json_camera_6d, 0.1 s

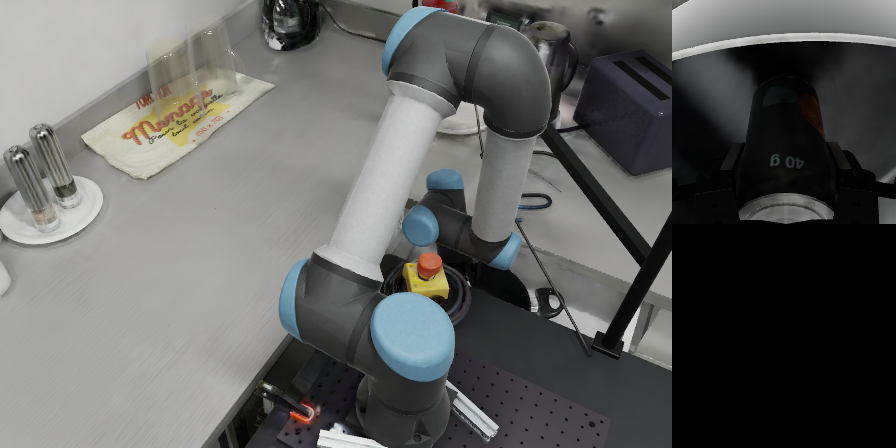R 285 165 1388, 20 89 41, 85 -36 37, 40. Camera 981, 0 -71 -71
{"arm": {"position": [0.285, 0.165, 1.388], "rotation": [-0.483, -0.275, 0.831, 0.853, -0.364, 0.375], "gripper": 0.040}}

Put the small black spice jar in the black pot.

{"arm": {"position": [0.287, 0.172, 1.394], "rotation": [-0.462, -0.284, 0.840, 0.866, -0.348, 0.358], "gripper": 0.060}}
